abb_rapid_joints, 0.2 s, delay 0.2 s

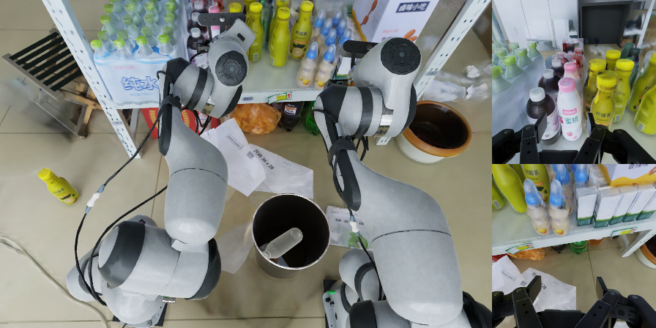R joints -20 -43 29 -129 17 124 4, 474 -230 520, 57 -3 -82, -4 -100 0, 80. L joints 53 -44 -63 -121 -12 156 -27, 617 156 562, 87 22 -44, 23 -97 -4, 62. Camera -173 11 1138, 52 3 -85, 9 -100 2
T_ROB_R: MoveAbsJ [-20.4,-43.0,28.9,-128.8,16.8,123.6,4.3], vmax, fine, tool0;
T_ROB_R: g_MoveTo 80.1;
T_ROB_L: MoveAbsJ [53.2,-44.2,-63.2,-120.9,-12.3,156.0,-27.5], vmax, fine, tool0;
T_ROB_L: g_MoveTo 61.7;

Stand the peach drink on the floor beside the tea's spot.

T_ROB_R: g_MoveTo 79.7;
T_ROB_L: MoveAbsJ [53.7,-41.5,-63.0,-119.6,-11.4,156.1,-28.3], vmax, fine, tool0;
T_ROB_L: g_MoveTo 62.3;
